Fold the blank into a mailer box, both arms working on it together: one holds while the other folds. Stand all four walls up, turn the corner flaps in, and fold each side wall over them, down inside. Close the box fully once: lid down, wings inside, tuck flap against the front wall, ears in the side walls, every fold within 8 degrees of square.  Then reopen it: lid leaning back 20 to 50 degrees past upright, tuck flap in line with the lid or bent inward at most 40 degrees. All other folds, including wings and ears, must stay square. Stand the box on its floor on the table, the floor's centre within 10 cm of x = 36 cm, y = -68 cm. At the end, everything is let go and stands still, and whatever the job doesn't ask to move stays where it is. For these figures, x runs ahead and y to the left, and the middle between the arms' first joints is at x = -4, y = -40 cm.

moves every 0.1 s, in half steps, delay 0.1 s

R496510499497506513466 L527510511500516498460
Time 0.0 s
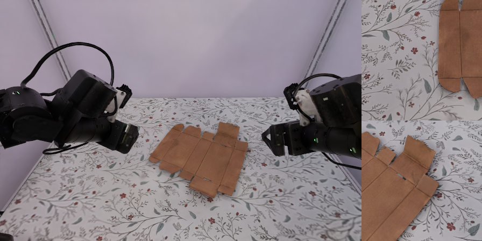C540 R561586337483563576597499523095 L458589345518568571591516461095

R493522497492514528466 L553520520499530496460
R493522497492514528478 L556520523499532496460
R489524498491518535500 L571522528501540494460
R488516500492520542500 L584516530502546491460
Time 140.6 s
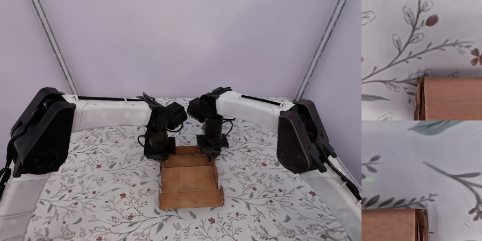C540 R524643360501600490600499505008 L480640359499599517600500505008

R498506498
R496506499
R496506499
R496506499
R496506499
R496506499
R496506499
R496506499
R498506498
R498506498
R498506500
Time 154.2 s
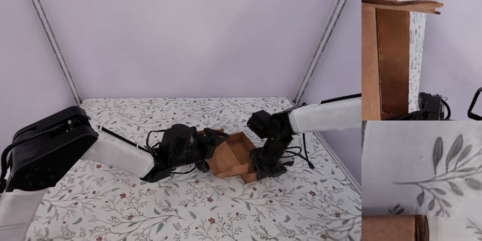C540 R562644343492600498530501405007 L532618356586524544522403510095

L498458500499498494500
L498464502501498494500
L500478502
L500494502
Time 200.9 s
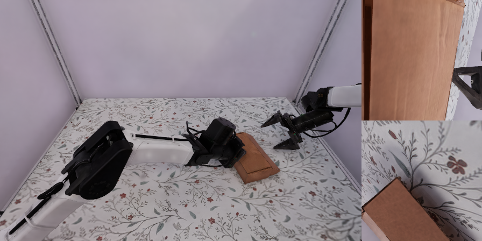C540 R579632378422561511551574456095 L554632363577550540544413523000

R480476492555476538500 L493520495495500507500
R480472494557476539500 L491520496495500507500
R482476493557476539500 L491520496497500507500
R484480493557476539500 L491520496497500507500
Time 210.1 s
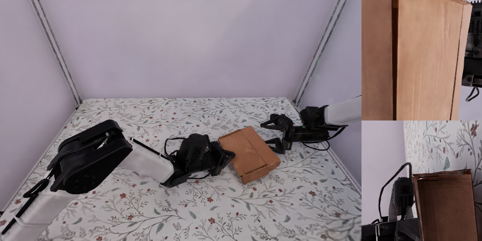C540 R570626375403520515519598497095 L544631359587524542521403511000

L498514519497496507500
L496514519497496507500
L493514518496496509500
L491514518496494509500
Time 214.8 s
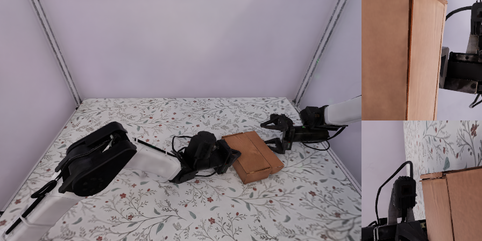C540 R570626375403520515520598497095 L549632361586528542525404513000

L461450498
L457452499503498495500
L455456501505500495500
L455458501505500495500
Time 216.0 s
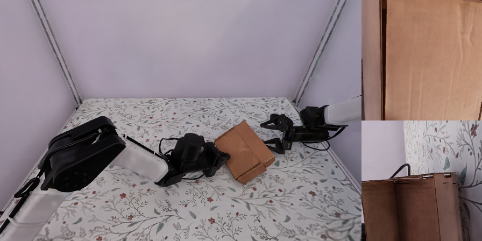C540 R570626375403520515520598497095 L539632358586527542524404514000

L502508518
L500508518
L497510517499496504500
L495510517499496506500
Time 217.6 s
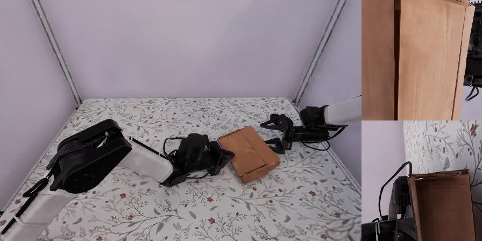C540 R570626375403520515520598497095 L544632360587524542521403512000

L515514511498494509500
L514512509498494509500
L515512511498494509500
L508510511498496509500
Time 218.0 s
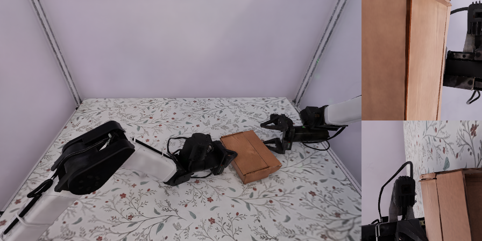C540 R570626375403520515520598497095 L546632360587525543522403512000

L506510511497496507500
L508508509497496507500
L512508508497496507500
L512508510499496504500
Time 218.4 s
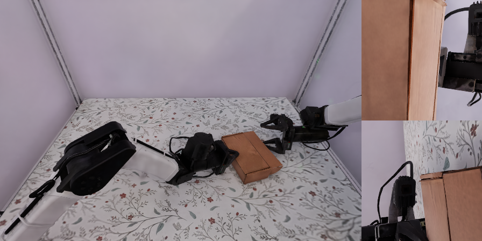C540 R570626375403520515520598497095 L548632361587525543522403512000

L506508511499496504500
L502508510499496504500
L500508508497496507500
L499508506497496507500
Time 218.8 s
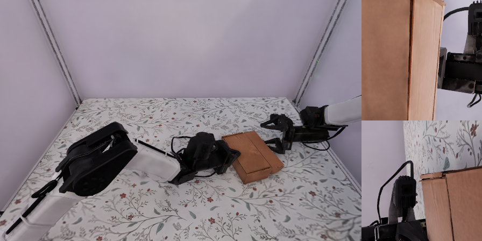C540 R570626375403520515520598497095 L549632361587525543522403512000

L499508506497496507500
L499508506497496505500
L500508508497496505500
L500508508497496505500
L499494506497496507500
L501482506496496509500
L501466506496496509500
L501448506496496509500
L503432505499496504500
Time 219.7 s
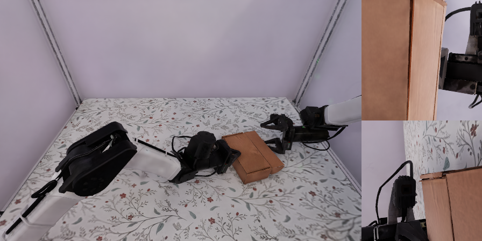C540 R570626375403520515520598497095 L549632361586527542524404513000

L504416507
L506416507504496497500
L507416507505496493500
L507418507506496491500
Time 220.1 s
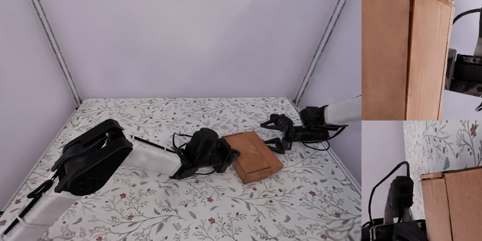C540 R570626375403520515520598497095 L548632361585533542529406516000

L508418509508496490500
L508418509508498490500
L508418509508498490500
L510420508508498488500
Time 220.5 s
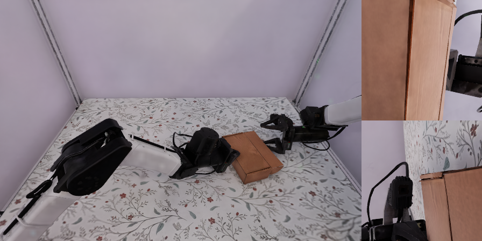C540 R570626375403520515520598497095 L548632361583536542531407517000

L512422508509498486500
L514422507511500483500
L516424507510500482500
L517428505510502482500
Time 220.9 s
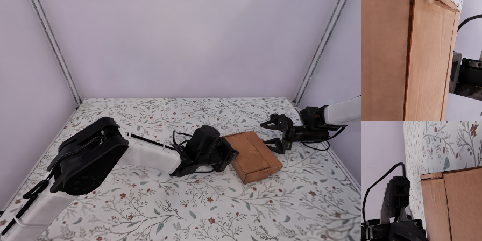C540 R570626375403520515520598497095 L547630361582537543533407518000

L515438505510502482500
L511456502507502486500
L508478500504502491500
L504494499
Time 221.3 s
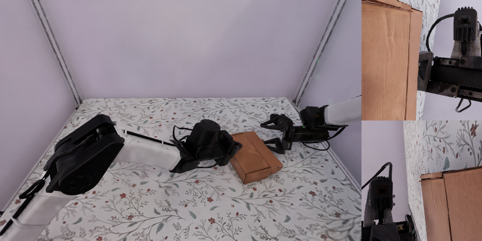C540 R570626375403520515520598497095 L549622362584530545526405514000

hold
L502504498
L500508498
L500508498
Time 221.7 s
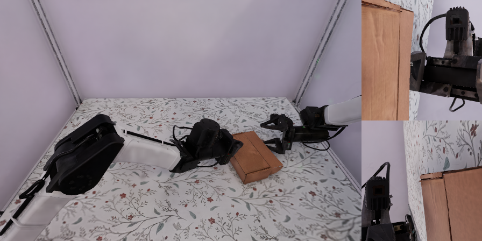C540 R570626375403520515520598497095 L549621363585528545525404514000

L500510498
L500510498
L500510498
L500510498
L500510498
L500510498
L483504495500500500500
L464500493502502498500
L445502491
L437496491
L440492498505498495500
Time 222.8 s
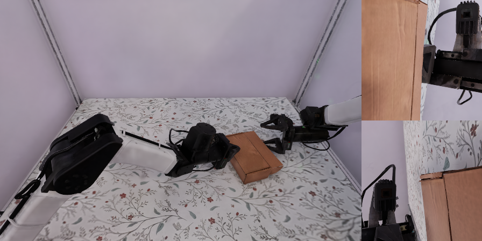C540 R570626375403520515520598497095 L545625359585531542527405515000

L442498508507498493500
L459516510505496495500
L474534512
L486536511
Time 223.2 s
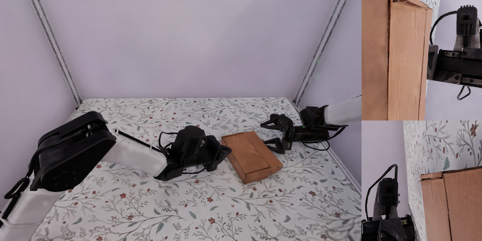C540 R570626375403520515520598497095 L539624359586527543523404514000

L489546508
L489562508499498506500
L489574508496498511500
L491576508496498511500
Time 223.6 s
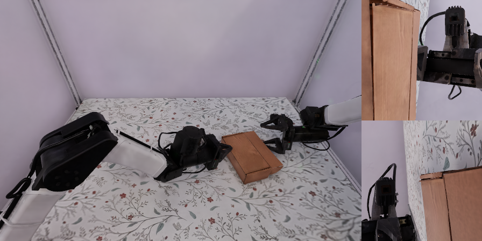C540 R570626375403520515520598497095 L540624359587523544520403512000

L493568507496498511500
L496562509498498509500
L496556509499498506500
L496546509499498506500
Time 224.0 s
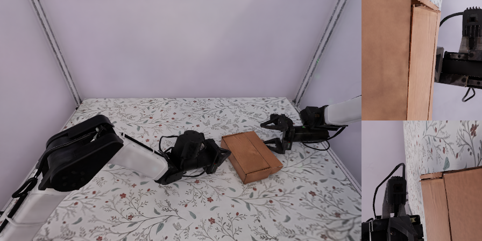C540 R570626375403520515520598497095 L540629359586526544523404513000

L495540507
L495534507
L496532509
L495534507
L495534507
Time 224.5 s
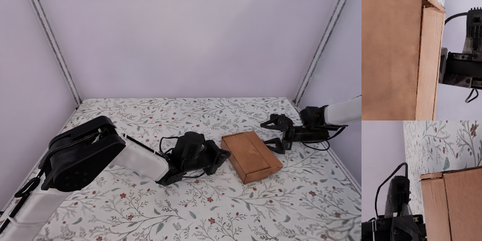C540 R570626375403520515520598497095 L540630360586527544523404514000

L493534507
L493524506
L495508507
L495496507
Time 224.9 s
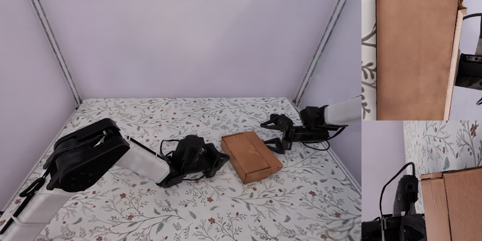C540 R570626375403520515520598497095 L539635359585529543525404515000

L497494507
L497494505
L498494502
L500494500
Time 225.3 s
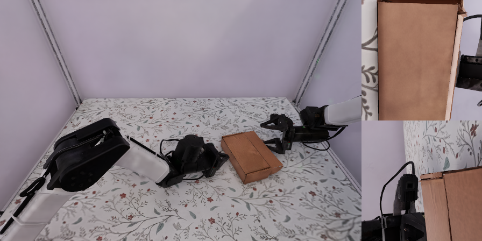C540 R570626375403520515520598497095 L539635360585529544526404514000

L500496500
L500496500
L500496500
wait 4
L504498501
L511500502
L515498505
L520500506
L517510503
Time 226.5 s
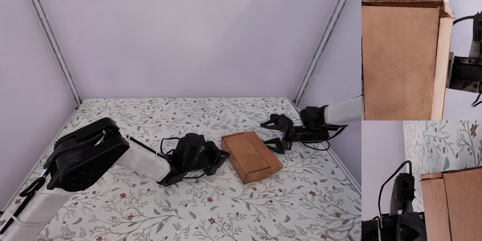C540 R570626375403520515520598497095 L540632361586526544523404512000

L514526499495502507500
L507538494494502509500
L504542491492502510500
L502542489494502509500
